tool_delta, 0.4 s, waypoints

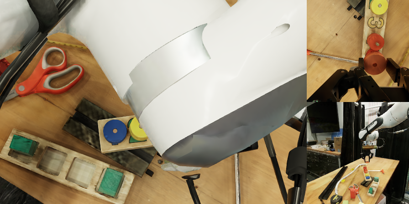R 84 535 133, -6 100 -2, -18 1 98, 35. Camera 677, 0 96 27, 100 0 0

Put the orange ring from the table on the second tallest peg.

R514522537507501504487
